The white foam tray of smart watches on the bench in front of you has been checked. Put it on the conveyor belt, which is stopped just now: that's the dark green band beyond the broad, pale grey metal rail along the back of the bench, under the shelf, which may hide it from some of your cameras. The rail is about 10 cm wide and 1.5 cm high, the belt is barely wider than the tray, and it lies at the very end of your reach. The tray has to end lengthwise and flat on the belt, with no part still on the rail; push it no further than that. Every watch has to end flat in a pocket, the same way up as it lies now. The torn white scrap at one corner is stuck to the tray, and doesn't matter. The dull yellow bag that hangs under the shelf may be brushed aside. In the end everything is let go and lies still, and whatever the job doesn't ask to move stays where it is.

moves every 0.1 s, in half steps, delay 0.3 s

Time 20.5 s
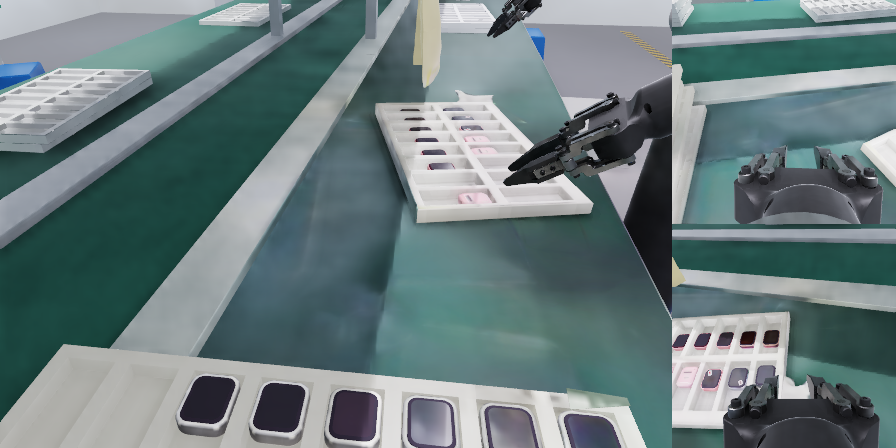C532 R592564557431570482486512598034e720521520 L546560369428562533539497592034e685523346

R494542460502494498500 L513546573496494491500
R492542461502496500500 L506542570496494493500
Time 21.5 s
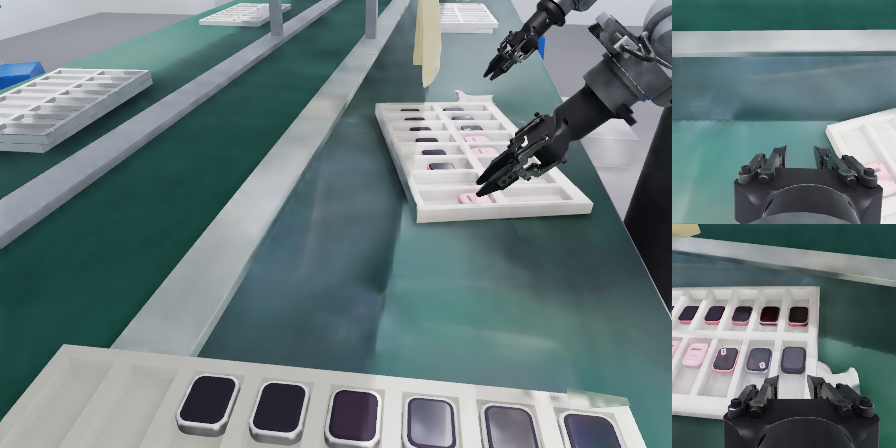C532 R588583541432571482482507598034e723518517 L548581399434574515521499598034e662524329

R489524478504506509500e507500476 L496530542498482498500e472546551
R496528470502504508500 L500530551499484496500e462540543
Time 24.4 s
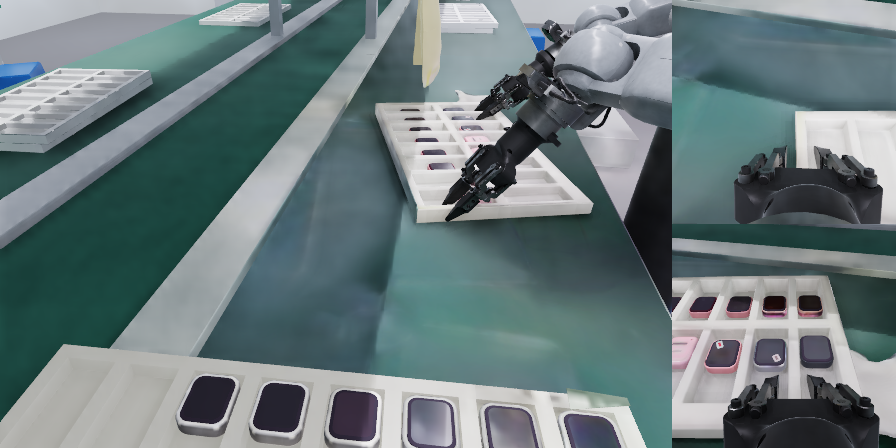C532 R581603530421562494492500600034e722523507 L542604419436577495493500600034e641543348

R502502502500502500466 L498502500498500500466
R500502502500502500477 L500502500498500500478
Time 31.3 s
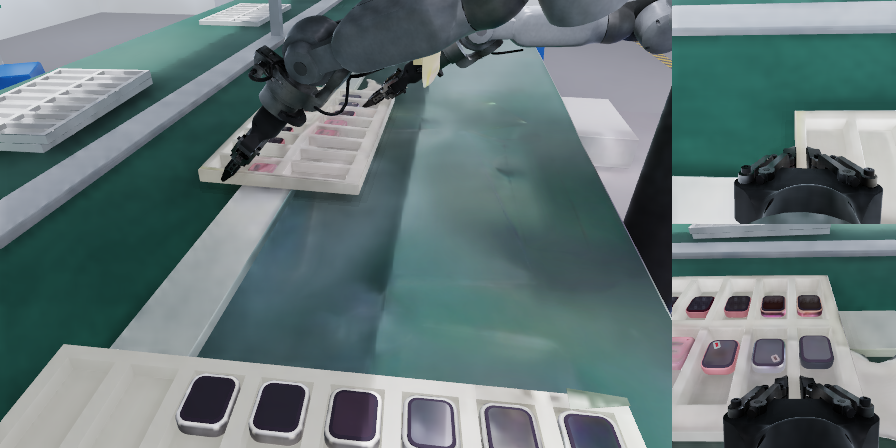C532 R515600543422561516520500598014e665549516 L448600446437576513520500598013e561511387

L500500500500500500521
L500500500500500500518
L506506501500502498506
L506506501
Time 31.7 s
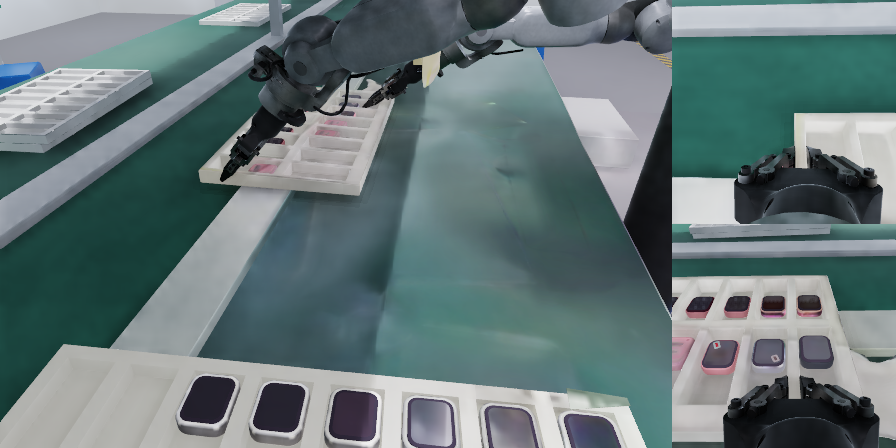C532 R515600543422561516520500598014e665549516 L447600446436576513520500598021e561511387

L504504499
hold
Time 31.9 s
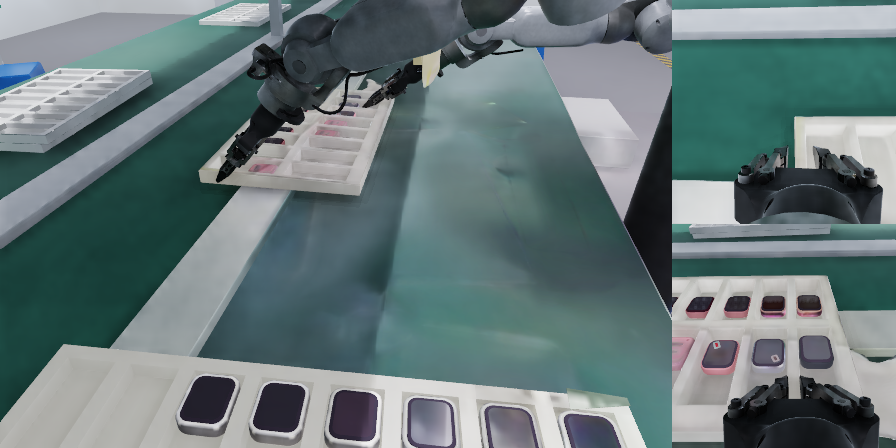C532 R515600543422561516520500598014e665549516 L447599446436576513520500598032e561511387

hold
L506492501
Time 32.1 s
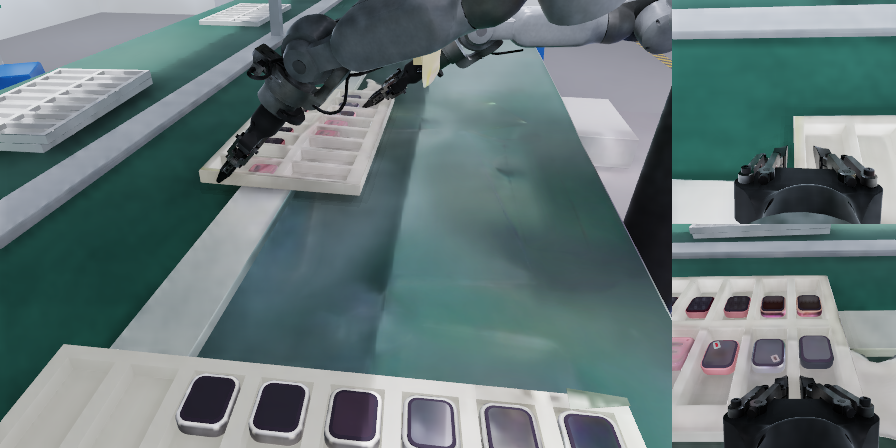C532 R515600543422561516520500598014e665549516 L447599447436576513521500598033e561511387

L512484498
L526472499
L541464500503500504500
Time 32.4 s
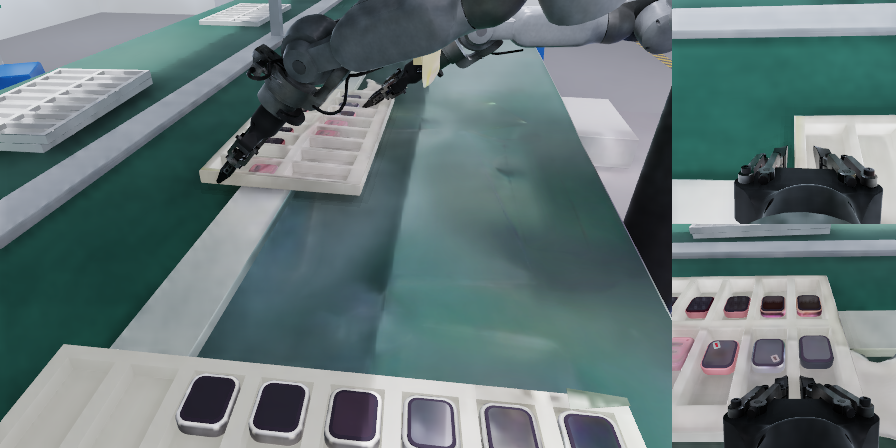C532 R515600543422561516520500598014e665549516 L447599446436576513521501598033e561511386

L557470500506502507500
L570478502506502509500
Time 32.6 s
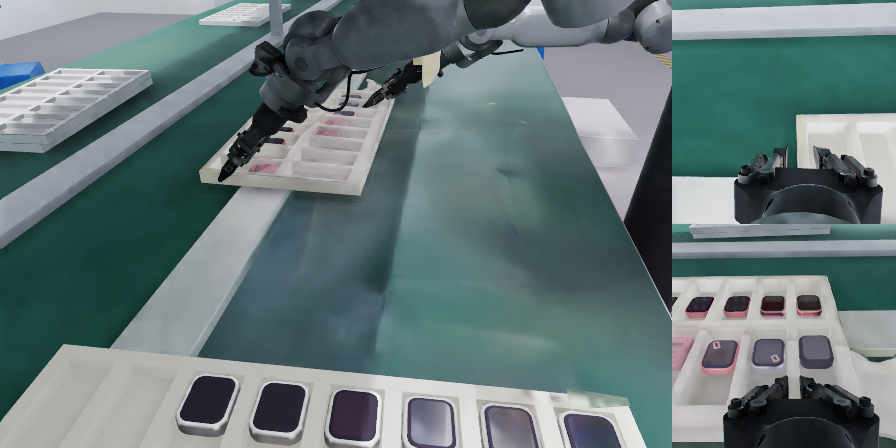C532 R515600543422561516520500598014e665549516 L449598445436576512520502598033e562511383

L566484503504502507500e523510434
L567486507504504507500e525506442
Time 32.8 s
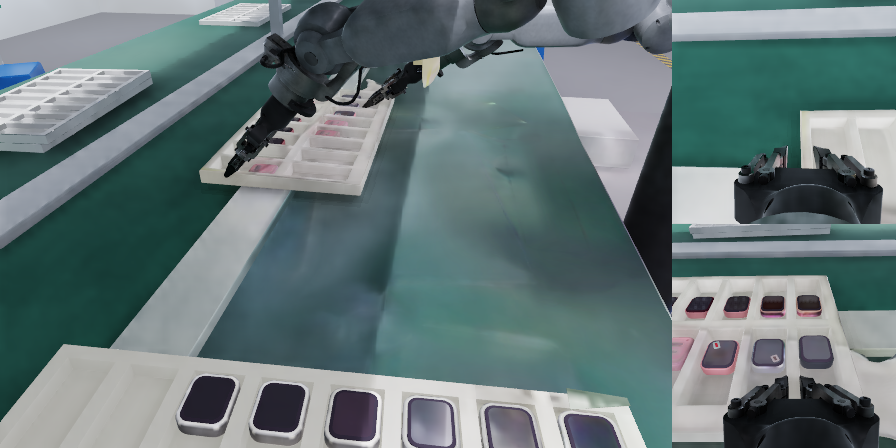C532 R515600543422561516520500598014e665549516 L453595443435575512520502598033e563513375

L569490498504504509500
L578498494504502507500
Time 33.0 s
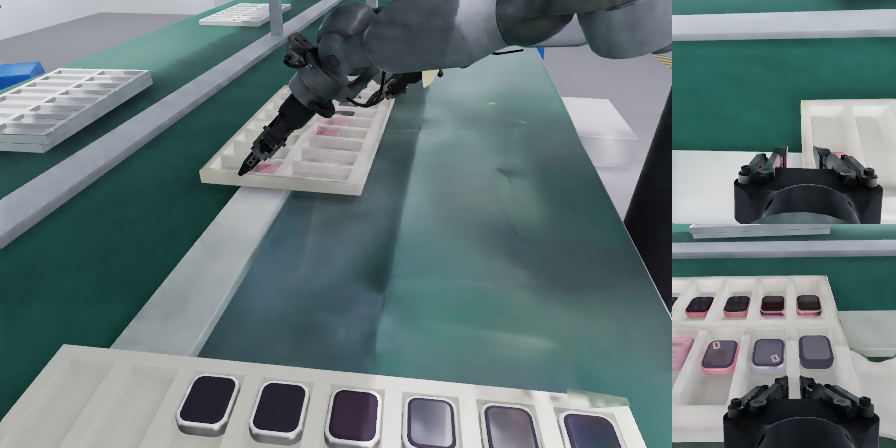C532 R515600543422561516520500598014e665549516 L460593442433573512519501598033e567515367

L549498500
L548496504503502505500
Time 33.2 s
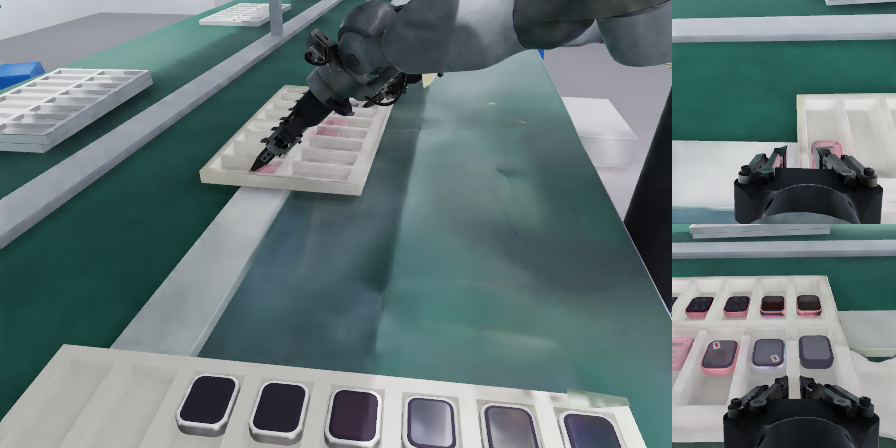C532 R515600543422561516520500598014e665549516 L466591441431571514520501598033e569515362

L554496493504500507500
L565504491501502506500
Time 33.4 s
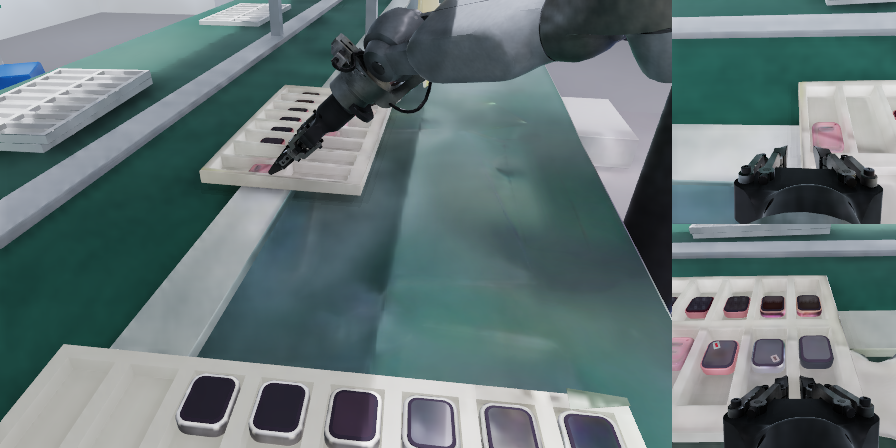C532 R515600543422561516520500598014e665549516 L473592440429569514520501598033e573517356

L545500499
L535500501503502504500e525516485
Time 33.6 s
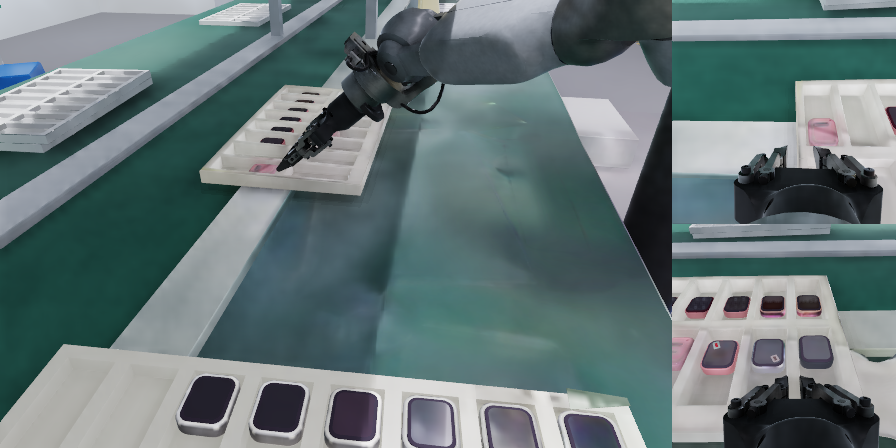C532 R515600543422561516520500598014e665549516 L477591439427567514520500598033e575517353

L530500498e527516484
L531504494
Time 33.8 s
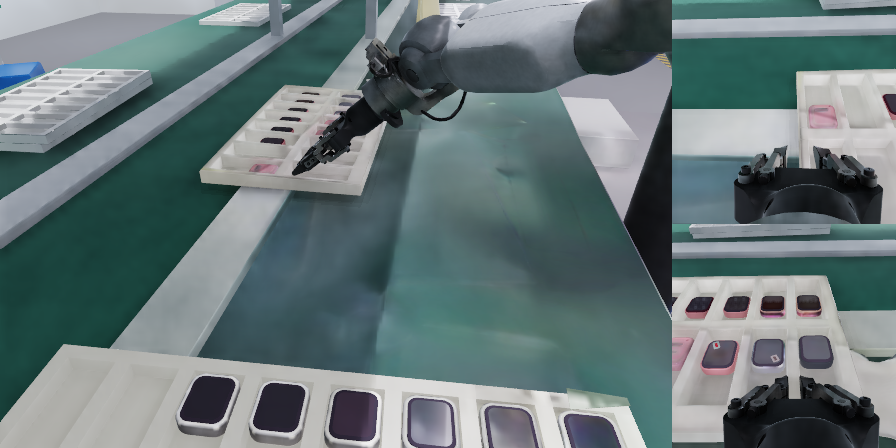C532 R515600543422561516520500598014e665549516 L483592438426566515520501598033e578518350

L522498498503500504500
L514496499
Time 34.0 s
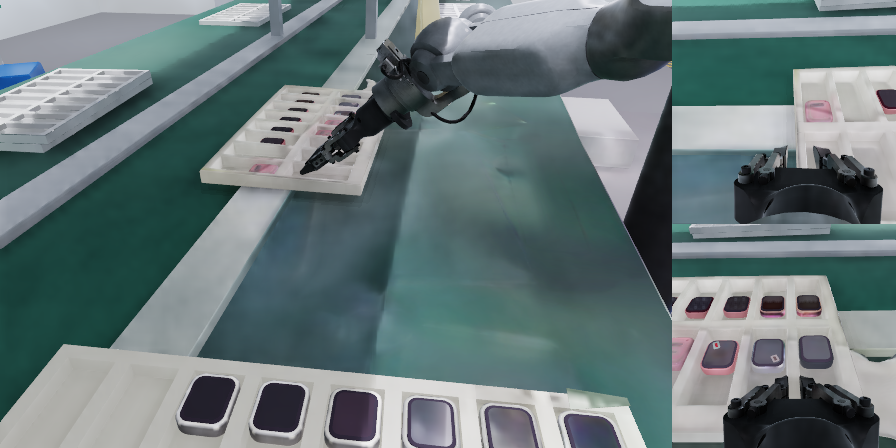C532 R515600543422561516520500598014e665549516 L486592438426565516521501598033e580520348

L514500499
L512500500
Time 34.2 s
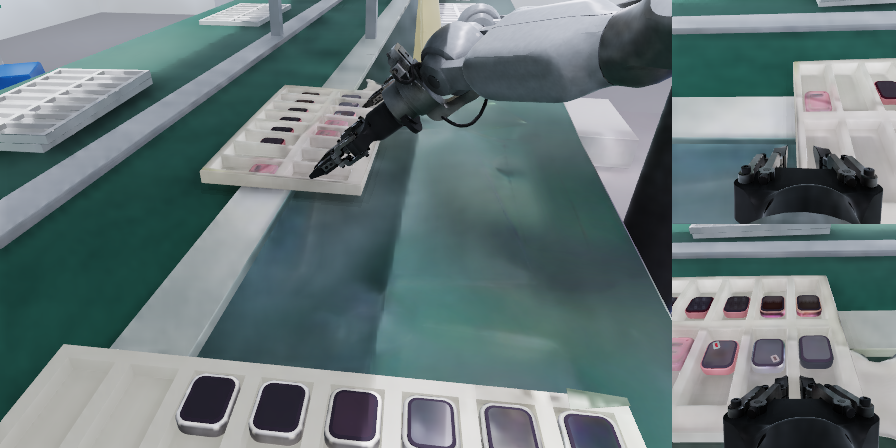C532 R515600543422561516520500598014e665549516 L489593437425564516521500598033e582521347

L510502498
L512502498500500502500
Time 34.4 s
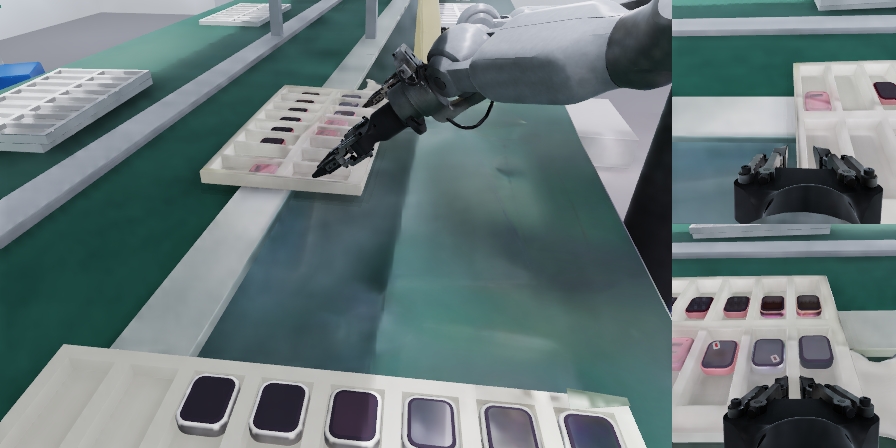C532 R515600543422561516520500598014e665549516 L491592437425564516521500598033e583521346

L510502498
L510504500
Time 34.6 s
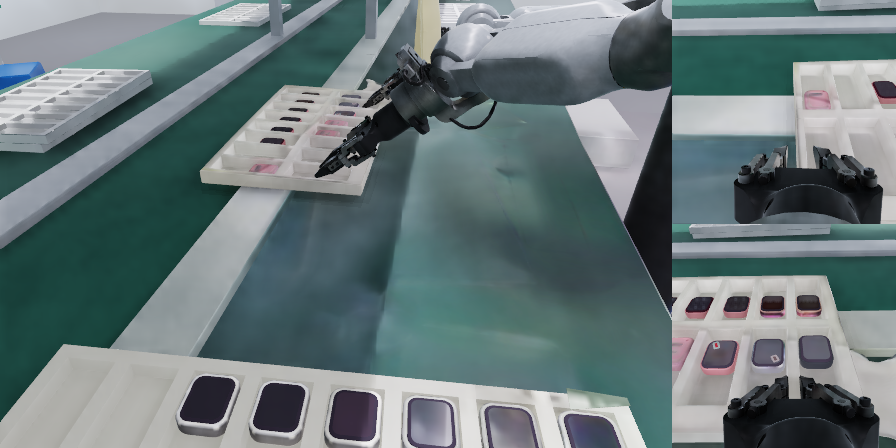C532 R515600543422561516520500598014e665549516 L492592437425564516521500598033e583521345

L506500499
hold
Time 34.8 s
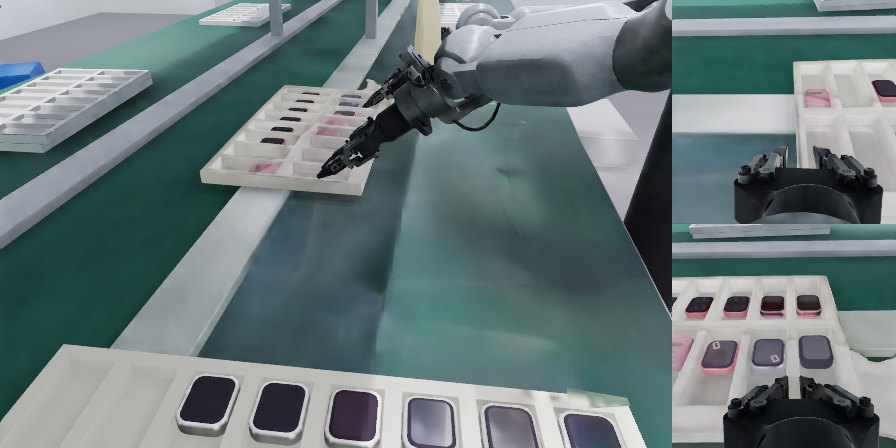C532 R515600543422561516520500598014e665549516 L493593437424563516521500598033e584521345

hold
hold
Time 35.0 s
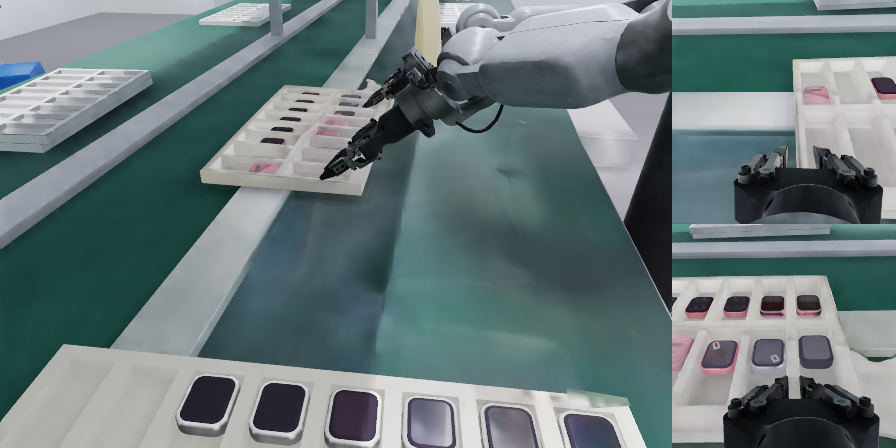C532 R515600543422561516520500598014e665549516 L493593437424563516521500598033e584521344

hold
L504514501501498504500
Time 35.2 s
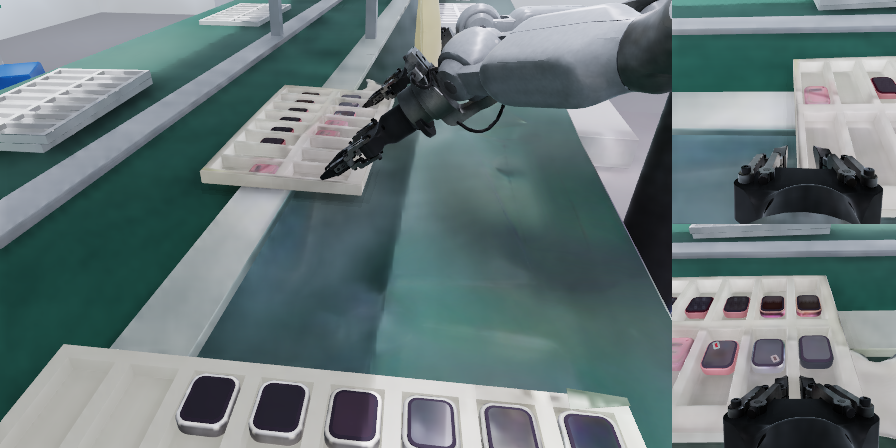C532 R515600543422561516520500598014e665549516 L494593436424563516521500598033e585521344

L506530501
L510530500
L506520499
L504518499
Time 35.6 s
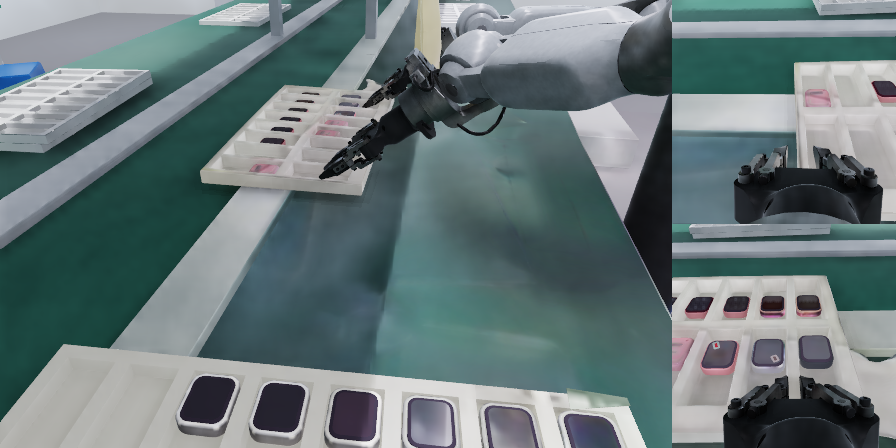C532 R515600543422561516520500598014e665549516 L494594436423561516520500598033e585522345

L504518501
L504514501
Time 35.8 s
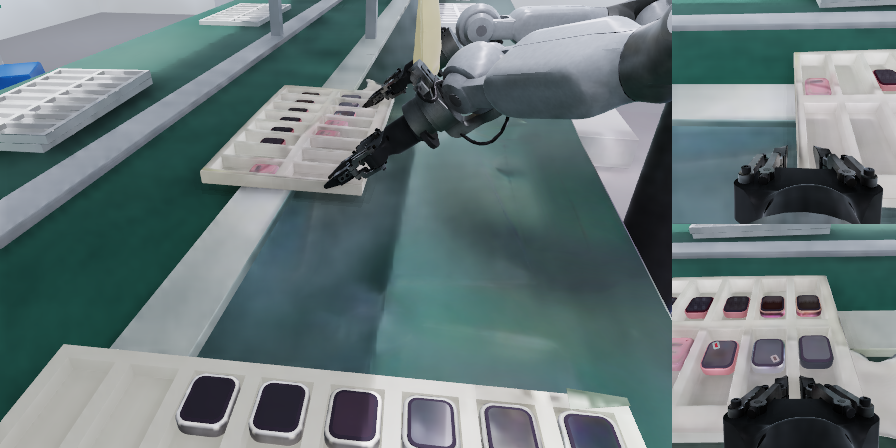C532 R515600543422561516520500598014e665549516 L495597436423562516520500598033e586523345

L500508502
L502506502500500500466
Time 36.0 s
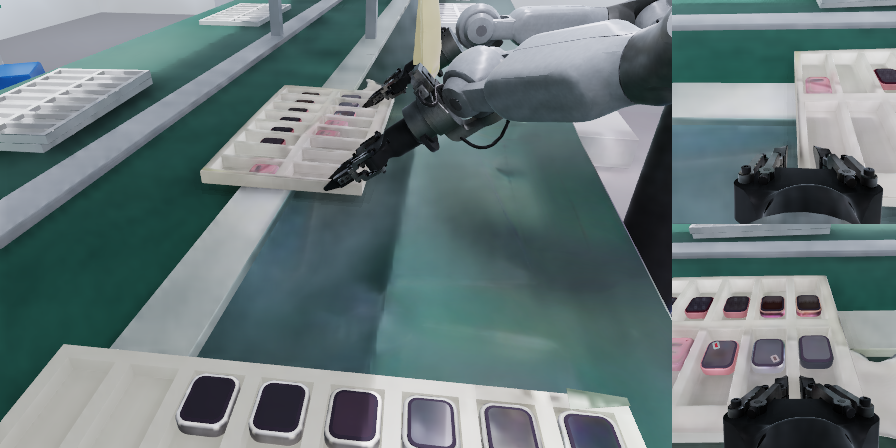C532 R515600543422561516520500598014e665549516 L495599436423561516520500598033e586523345

L502506502500500500466
L502506500500500500478
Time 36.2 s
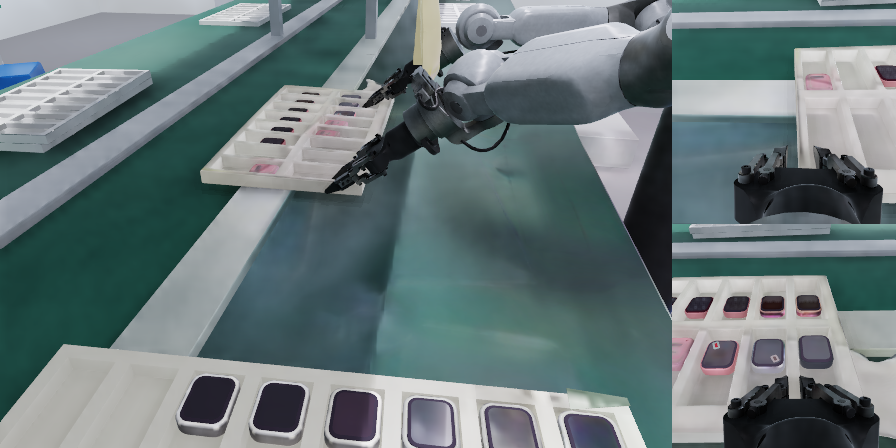C532 R515600543422561516520500598014e665549516 L495599436423561516520500598033e586523346

L500504498500500500487
L500504498500500500487
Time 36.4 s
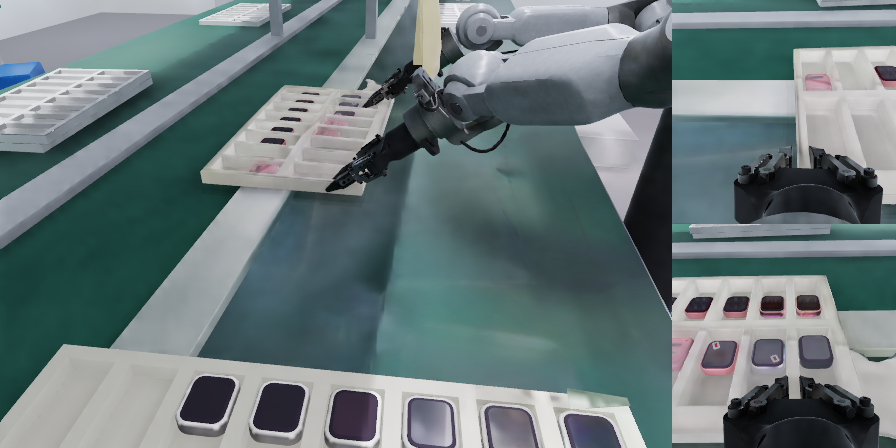C532 R515600543422561516520500598014e665549516 L495600436423561516520500598018e586524346

L500504498500500500487
R498494500 L500498498
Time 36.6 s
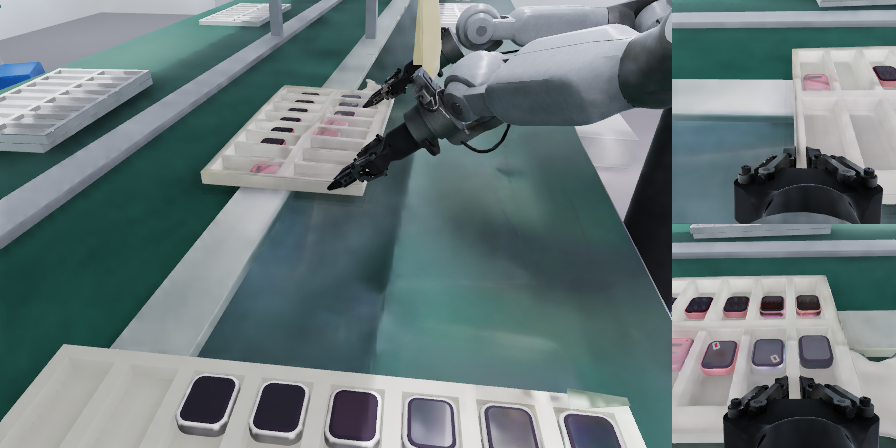C532 R515600543422561516520500598014e665549516 L495600437422561516520500598013e586524346

R498490500500502502490 L500494498
R496484503501502504490 L498486498499500504490
R496478501499500506490e507498507 L496478501499500506490
R497480505 L496482503
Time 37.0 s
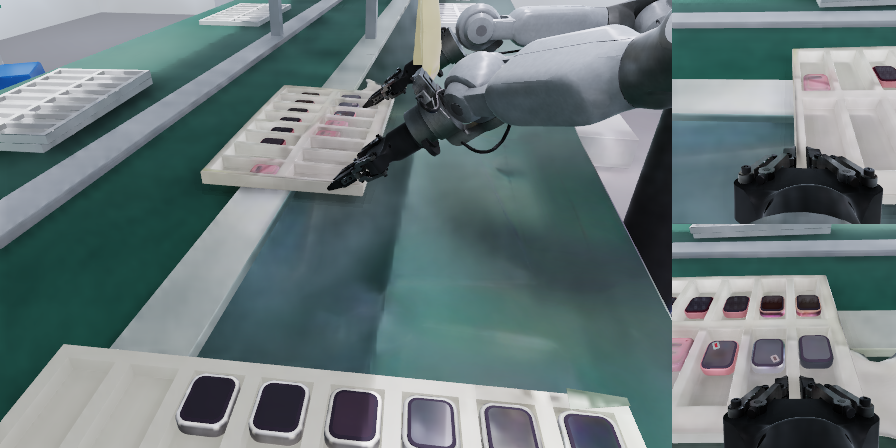C532 R515600543422561516520500598014e665549516 L495600436422561516520499598013e586524346

R497486505 L498490502e508504498
R496488503 L498494502e508506498
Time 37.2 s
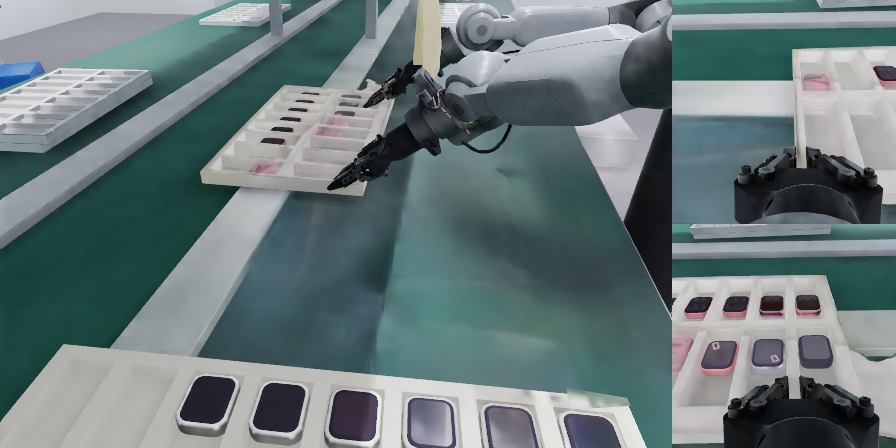C532 R515599542422560516521500598014e665549515 L495599436422560516520500598013e586524345

R497490505 L498494502
R497492505 L496494503
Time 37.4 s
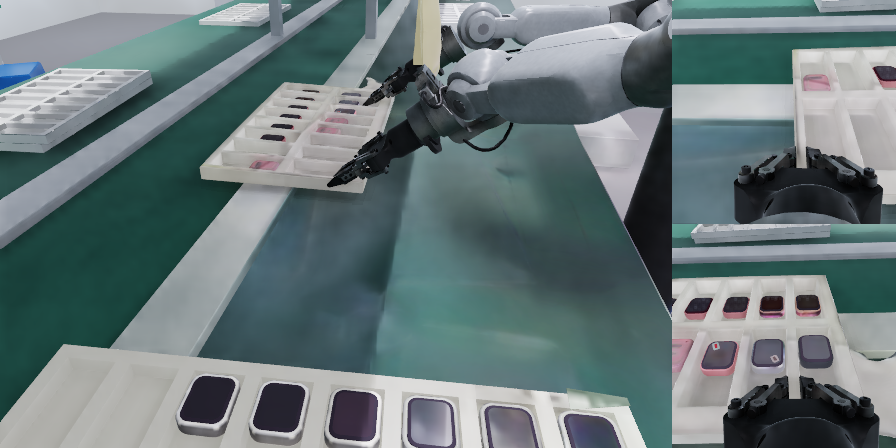C532 R515598542421560516521501598014e666549516 L495598436421559516520501598013e587524345

R496494503 L496494503
R498494502 L498496502
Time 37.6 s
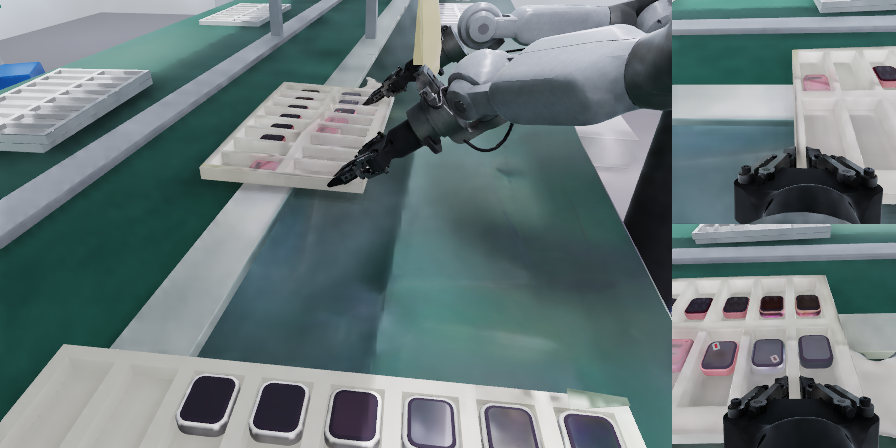C532 R515598542421560516520501598014e666549516 L495598436421559516520501598013e587524345

R498496502
R498498502
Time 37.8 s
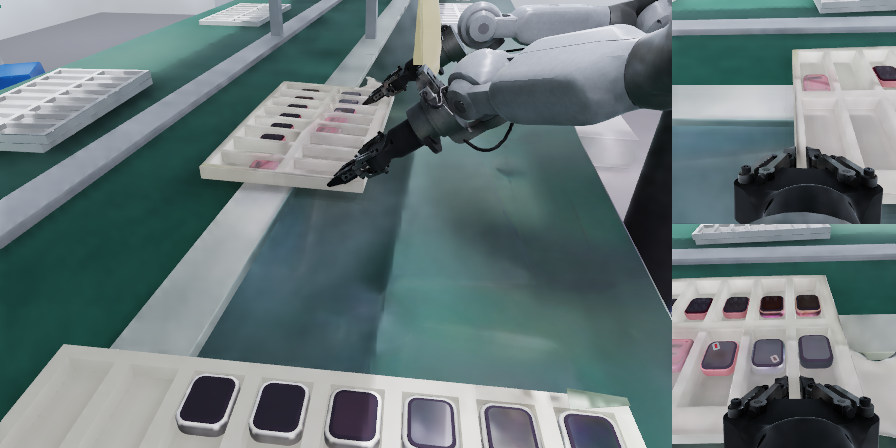C532 R515598542421559516520501598014e666549516 L495598436421559516520501598013e587524345

hold
hold
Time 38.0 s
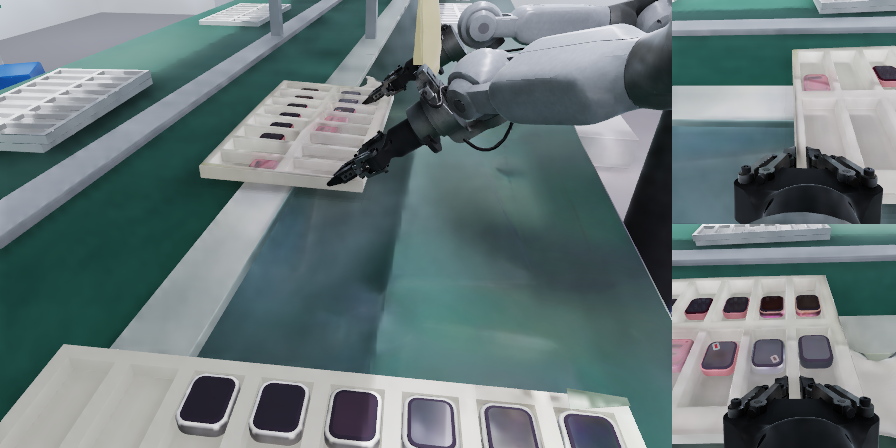C532 R515597542421559516520501598014e666549516 L495597436421559516520501598013e587524345

R477500507 L477500507
R454500514 L451500512
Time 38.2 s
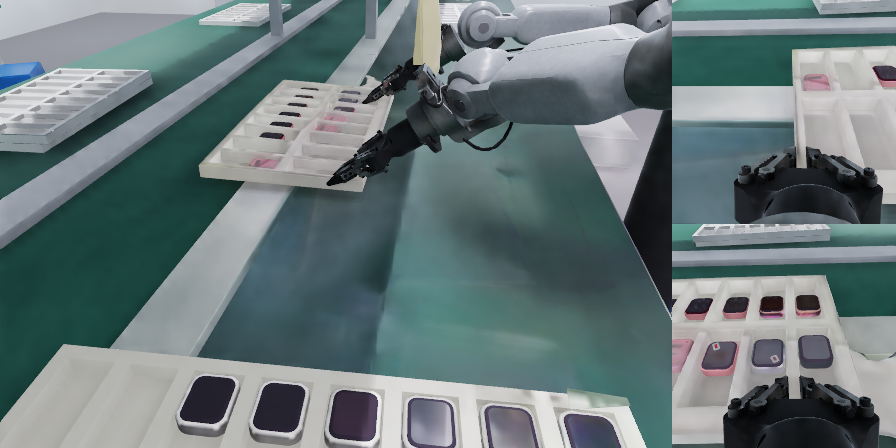C532 R515597542421559516520501598014e665549516 L495597436421559516520501598013e587524345

R434498516 L433498514
R428498515 L428498515
R426500515 L427500513
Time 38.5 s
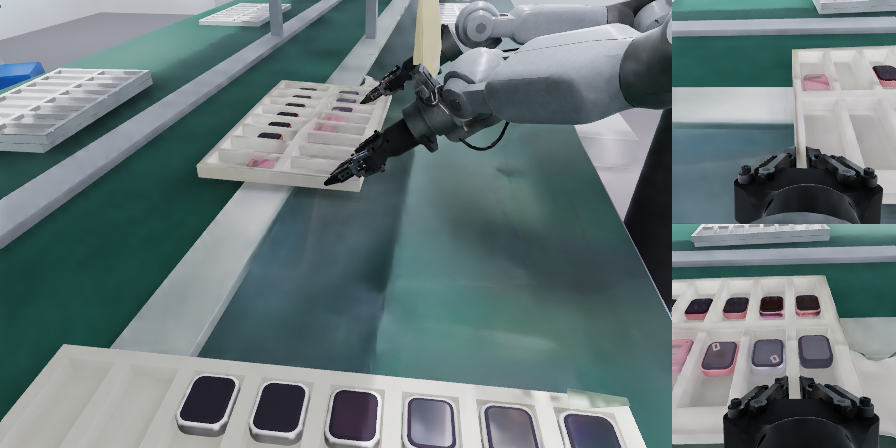C532 R512597544421559516521501598014e663549517 L493597437421559516520501598013e586524347

R426500515 L425500513e481508545
R425500513e420492488 L425500511e483508546
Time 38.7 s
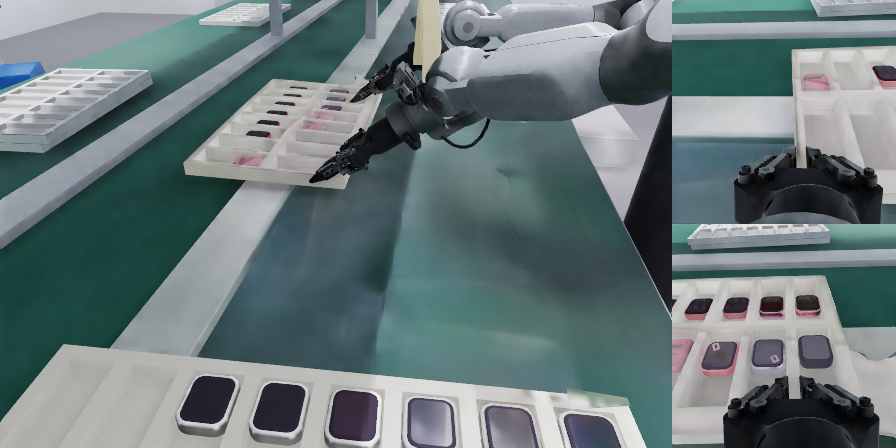C532 R506597546421559516521501598014e657549518 L486597439421559516520500598013e583524350

R427500513e419490484 L427500511
R427502511 L424500509
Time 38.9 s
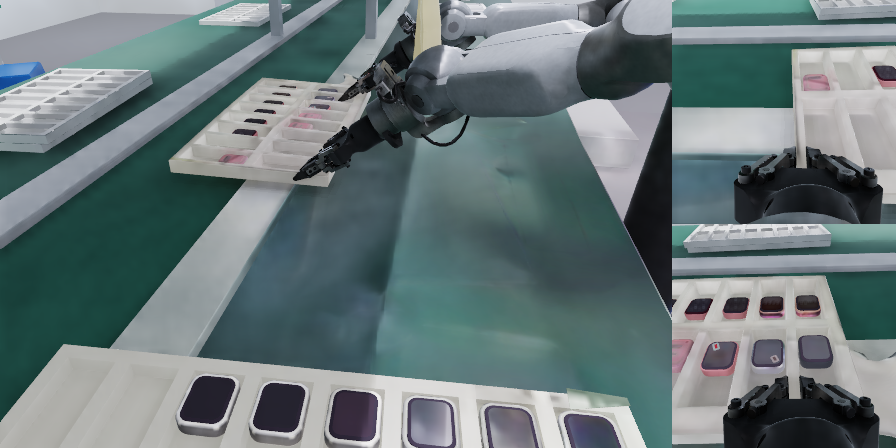C532 R499597548421559516521501598014e649548519 L479597441421559516521500598013e581524355

R425502511 L424500509
R425500511500502498490 L424498509
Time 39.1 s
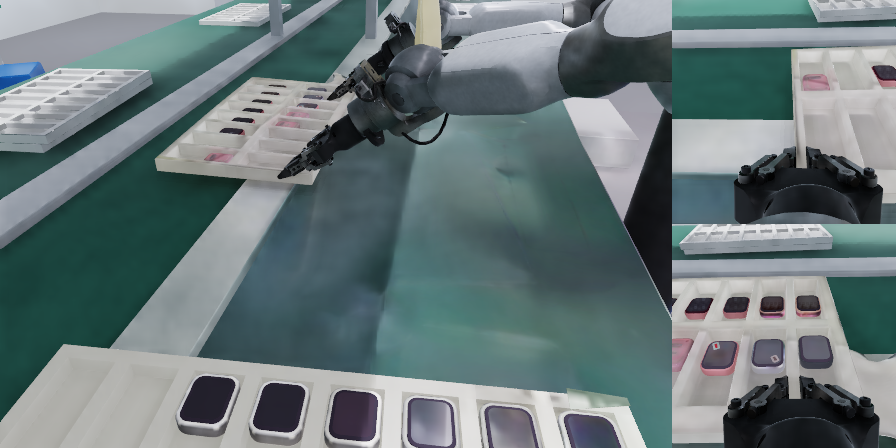C532 R491597550421559517520500598014e642547518 L472597443421559517521500598014e579525360

R427502511 L424500508498500500490
R426502509 L424500508
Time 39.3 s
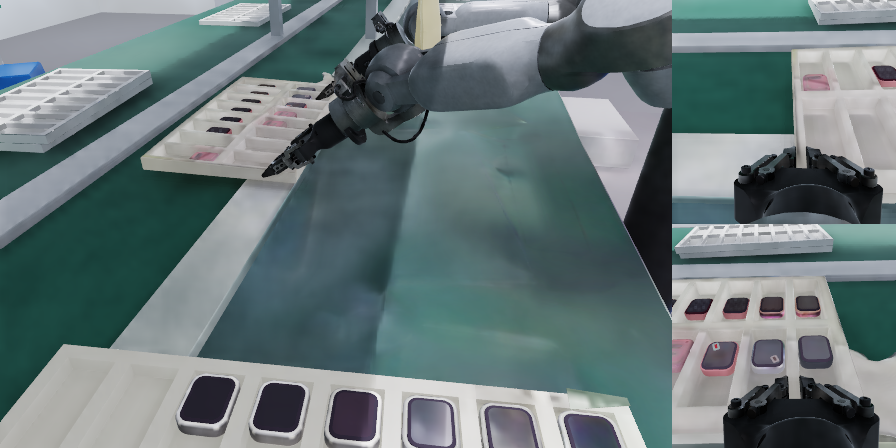C532 R484597552421559517521500598014e634545518 L465597445421559517521500598014e575524365

R440502508e425466485 L440502504e480488559
R446502507e431466482 L448502505498498498490e483488559
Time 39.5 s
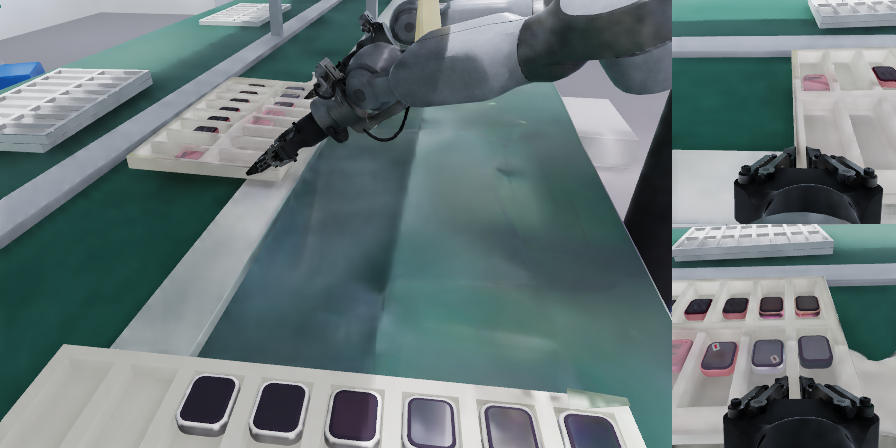C532 R477597553421559517522500598014e626542518 L457597447421559517521500598014e572523371

R452504504495500497490 L450504504
R465500501 L463500499
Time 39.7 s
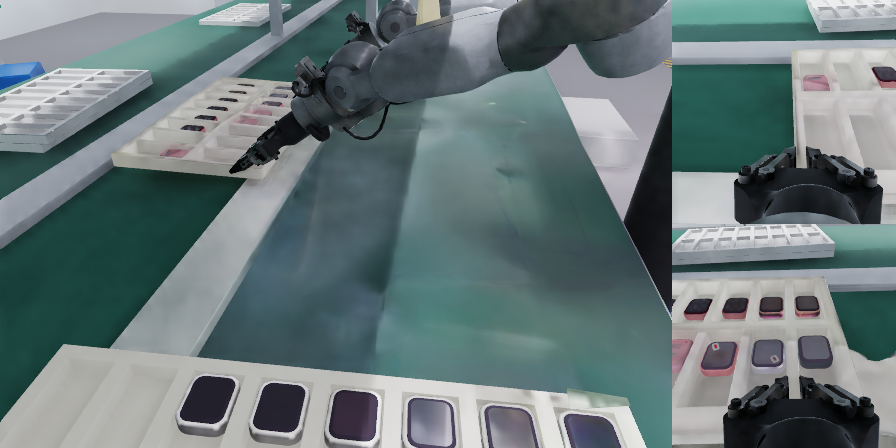C532 R470597555421559518522500598014e619539518 L450597449421559517521500598014e569521378

R473496499 L474500495
R477502497 L479502496
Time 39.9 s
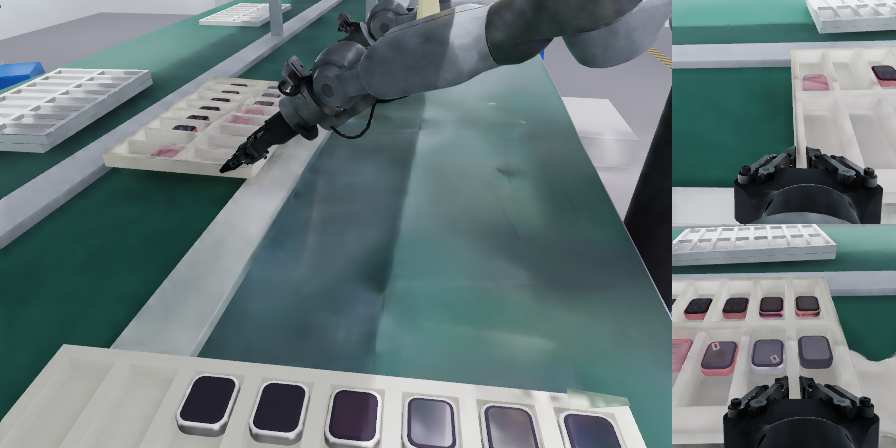C532 R466598556422559517522500598014e613536516 L446597450422560517521501598014e568520383

R487512495e474486485 L485510495
R493518493e482492483 L493516493
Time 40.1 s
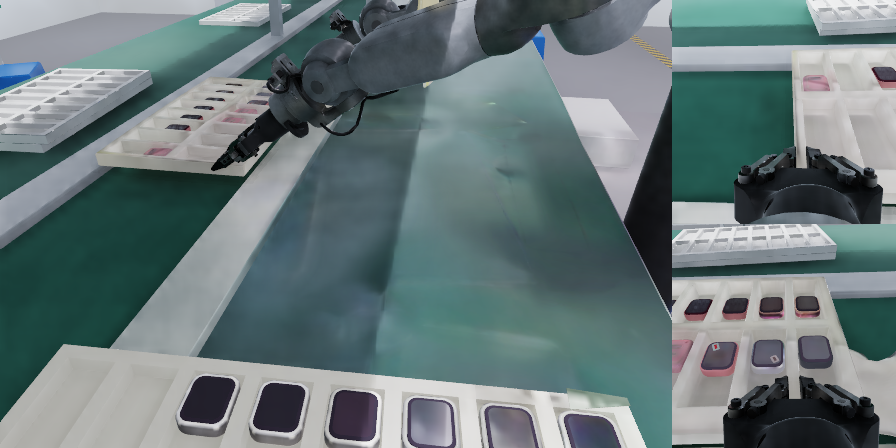C532 R463597557422560517522501598014e608533517 L442597451422560517521500598014e566518388

R500524490 L498522492
R500522492 L498520492
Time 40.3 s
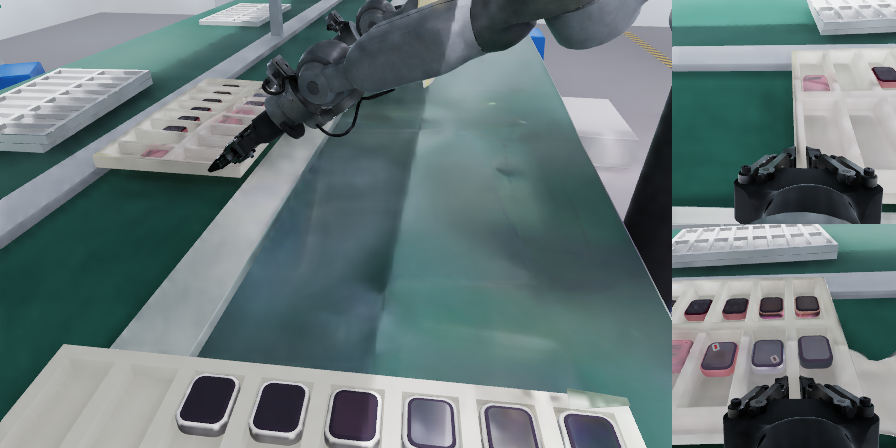C532 R461598558422560517521500598014e606531517 L441598451422560517521500598014e566517391

R499516494 L499514494
R499512494 L499512494
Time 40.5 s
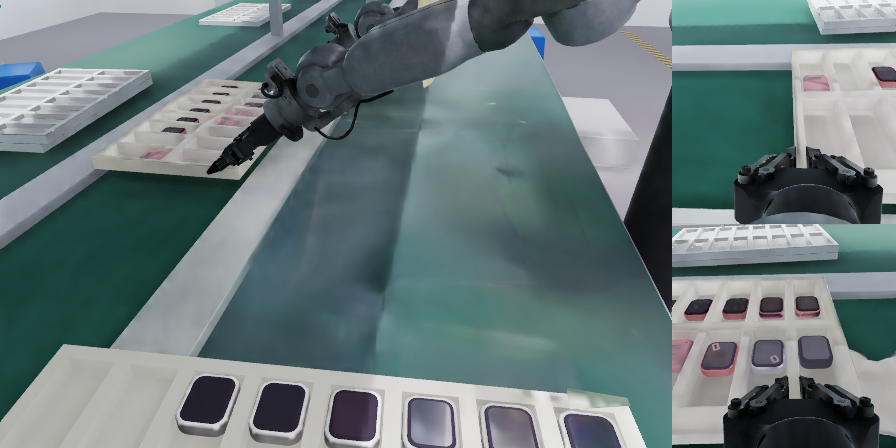C532 R460600557422560517522500598014e605530515 L440599451422560517521500598013e566517393

R501512494 L499510496
R501512494 L499512494
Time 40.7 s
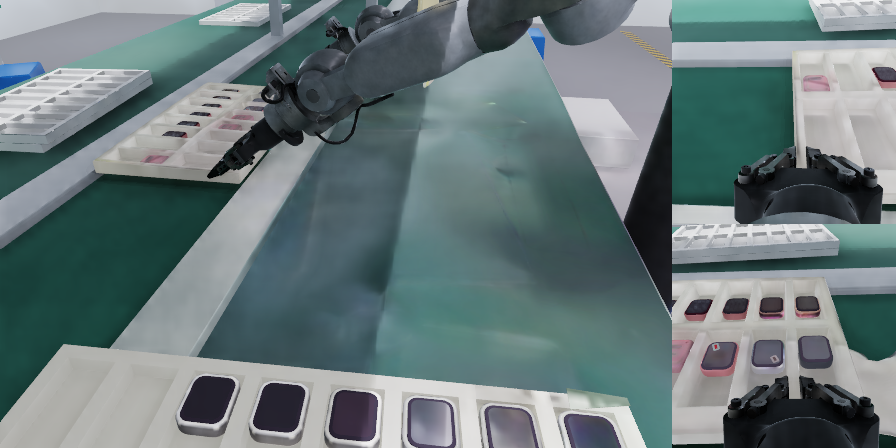C532 R461601557422560517522501598014e604530515 L440601451422560516521500598013e566517394

R501512494 L499510494
R501510494 L499508494
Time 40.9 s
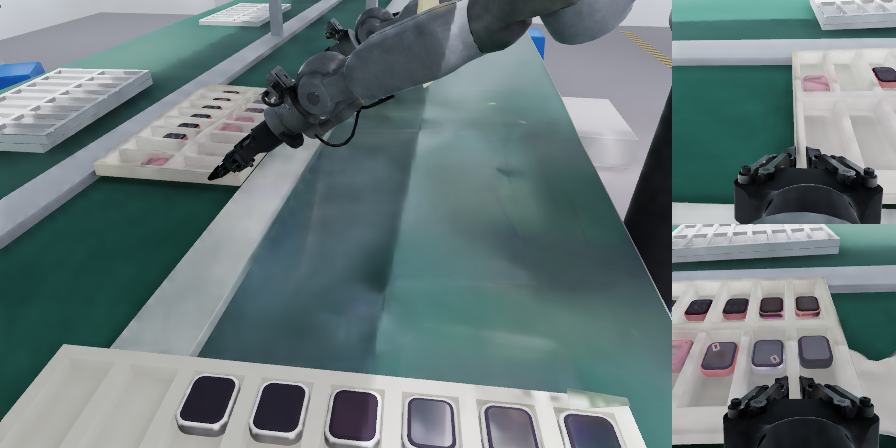C532 R461602557422560517522501598014e604530515 L441602451422560516521500598013e566517395

R499506494 L499506494
R499506494 L499504494
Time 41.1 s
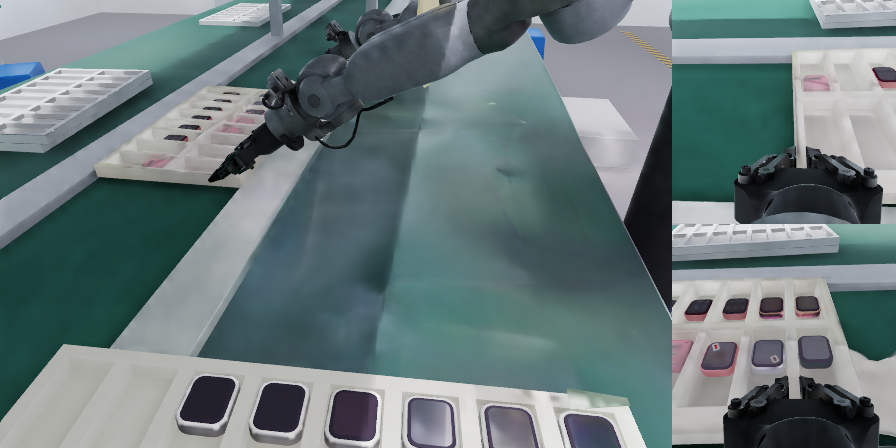C532 R461603557422560517522501598014e604529515 L441603451422560516521500598013e566517396

R500504492 L499502494
R501504494 L499502494
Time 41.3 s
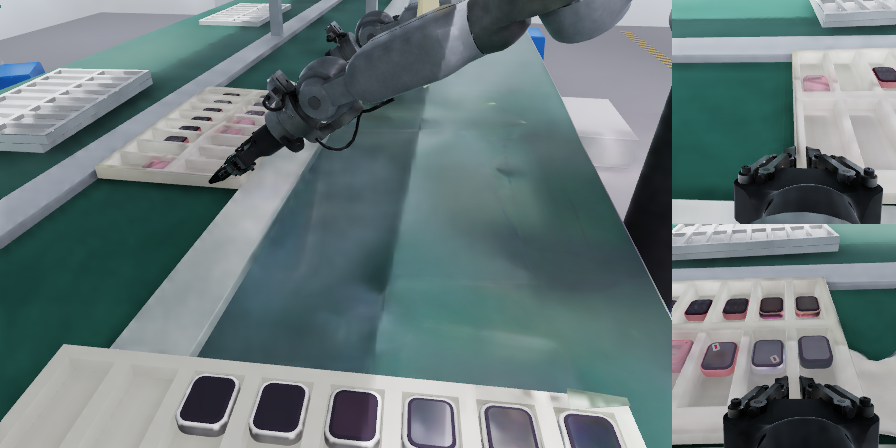C532 R461604557422560517522501598014e603529515 L441603451422560516521500598013e566517397

R501504494 L499502494
R500504492 L499502496
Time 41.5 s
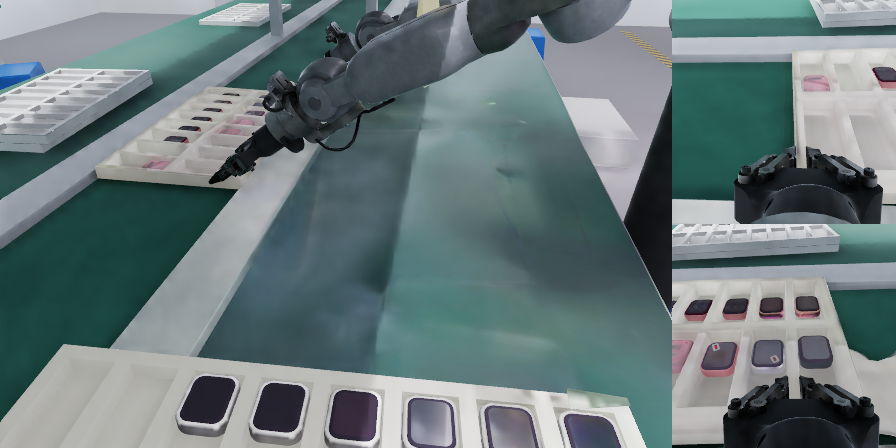C532 R461604557422560517522501598014e603529515 L441604451422560516521500598013e566517397

R501504494 L499502496
R501504496
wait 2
R500502498500500500525 L500500498500500498525
R500502500500500500525 L500500500500500498525
R502502500500500500521 L500500500500500500521
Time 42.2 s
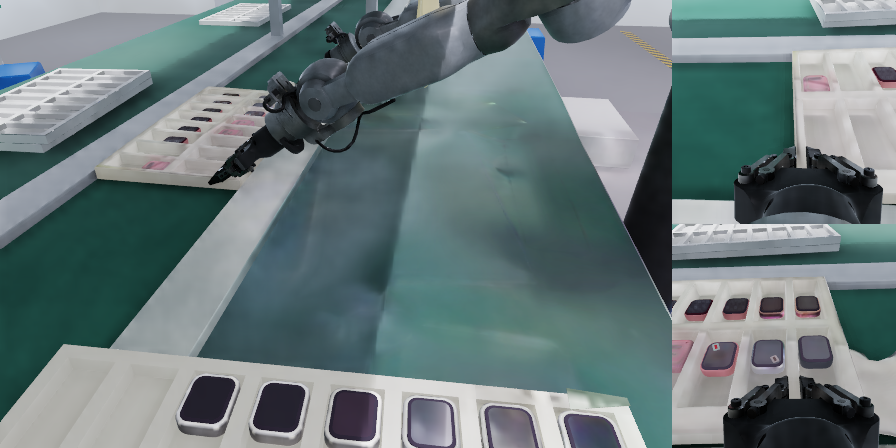C532 R461604557422560517522501598014e603529515 L440604451422560516521500598013e566517397

R504506499500500498506 L501498506502502500506
R504506499 L501498506
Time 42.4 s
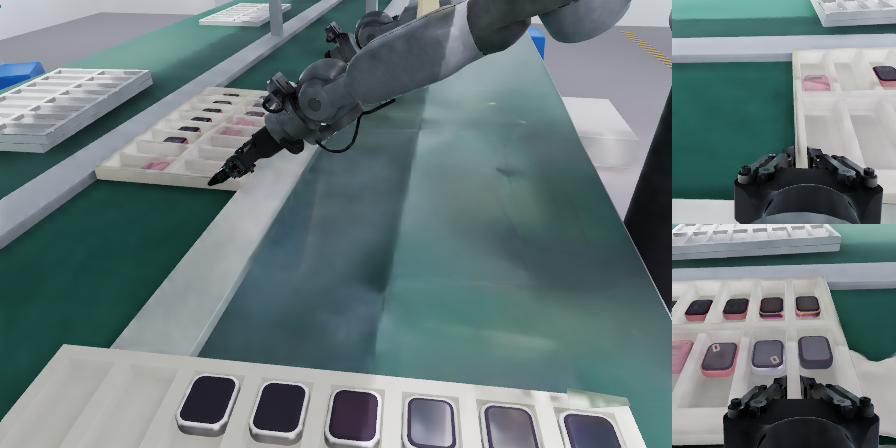C532 R460604557422560517521501598024e603529515 L440604450422560516521501598024e566517397

hold
hold
